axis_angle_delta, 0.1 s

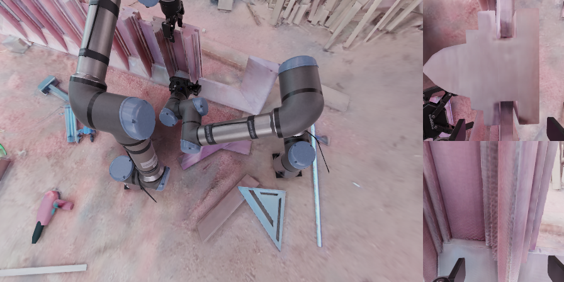R 421 88 243, 87 -26 -42, -28 -96 1, 88. L 515 116 440, -1 0 -100, 91 -41 -1, 88. Camera -217 13 1112, 33 -2 -94, -7 -100 -1

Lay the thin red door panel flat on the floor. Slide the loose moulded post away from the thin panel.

right position: 0.8 -0.7 -0.3; rotation: 0.03 0.00 -1.00 1.5
left gripper: 8.4
